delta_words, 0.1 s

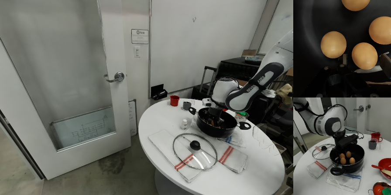R 446 551 631, 0 100 0, 51 0 -86, 53. Camera 602, 1 47 88, 100 -2 0

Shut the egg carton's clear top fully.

R right 2 up 3 near 1 tipaway 0 close 1
